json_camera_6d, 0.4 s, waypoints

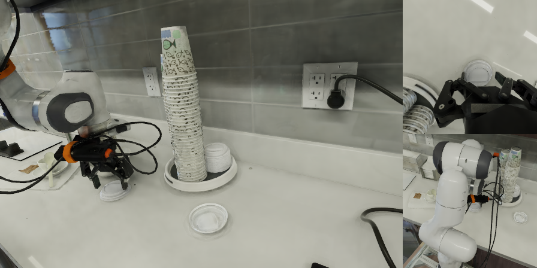R -268 163 726, 9 92 38, -98 1 19, 89. Camera 423, -11 -91 -39
{"arm": {"position": [-0.268, 0.163, 0.726], "rotation": [-0.173, 0.387, -0.906, -0.981, 0.013, 0.193], "gripper": 0.089}}

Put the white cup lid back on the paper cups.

{"arm": {"position": [-0.264, 0.164, 0.733], "rotation": [-0.171, 0.403, -0.899, -0.979, 0.029, 0.200], "gripper": 0.089}}
